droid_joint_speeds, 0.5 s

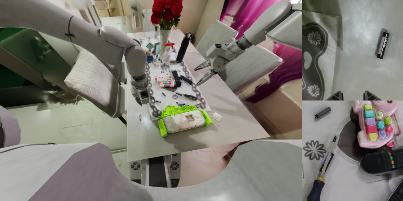R joints -16 -82 -27 -115 17 -34 78, 487 -291 172, 17 35 -92, 98 -13 14, 119. L joints -63 41 127 -137 -6 18 -62, 331 78 94, 1 0 -100, -32 95 0, 22. Base. Head 0 58. Camera 47 24 588, 52 0 -85, -1 -100 -1

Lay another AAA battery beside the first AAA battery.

[0.00, 0.00, 0.00, 0.00, 0.00, 0.00, 0.00, 0.01, 0.21, -0.43, -0.30, 0.82, -0.55, 0.46, -0.02, 0.80, 0.000, 0.000, 0.000, 0.00, 0.00]
